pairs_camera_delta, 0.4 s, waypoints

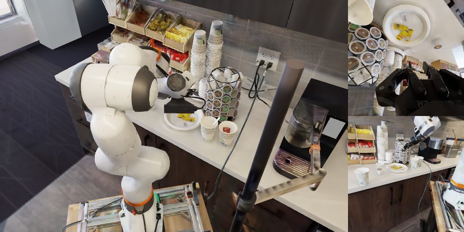R 22 -104 1304, 4 6 100, -100 -1 4, 36. Camera 1022, 0 -74 -67

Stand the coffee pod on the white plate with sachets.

position x=-124 y=-33 z=+83 rotation rx=-17.9 ry=-0.5 rz=+2.1 grip=+1
